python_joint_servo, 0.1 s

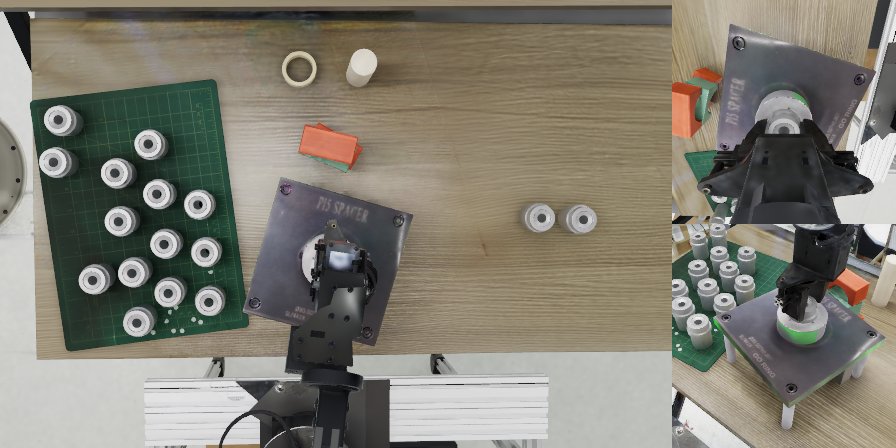R joints -8 -12 33 2 69 81, 233 -27 130, 1 -1 -100, -100 1 -1, 29. Camera 311 2 866, -5 -5 -100, -1 -100 5
arm.servo_j([-0.139, -0.208, 0.568, 0.032, 1.200, 1.419])
arm.gripper.move(0.029)

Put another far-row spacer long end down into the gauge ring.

arm.servo_j([-0.139, -0.206, 0.568, 0.032, 1.200, 1.419])
arm.gripper.move(0.000)
